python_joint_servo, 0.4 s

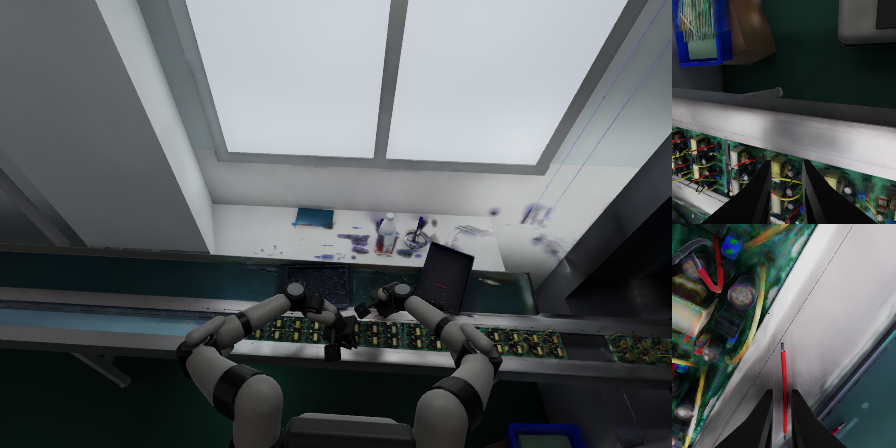R joints -46 30 -62 -79 -30 9 -69, 493 -119 3, 0 0 -100, 87 49 0, 10. L joints -44 42 -59 -102 -31 -51 -54, 324 -14 112, -26 -50 -83, 0 86 -52, 17. Camera -91 16 1161, 65 4 -76, 6 -100 1
right.servo_j([-0.811, 0.525, -1.079, -1.373, -0.529, 0.160, -1.207])
right.gripper.move(0.010)
left.servo_j([-0.769, 0.729, -1.030, -1.787, -0.538, -0.886, -0.942])
left.gripper.move(0.017)

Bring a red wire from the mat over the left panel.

right.servo_j([-0.832, 0.546, -1.080, -1.410, -0.510, 0.175, -1.225])
right.gripper.move(0.000)
left.gripper.move(0.018)
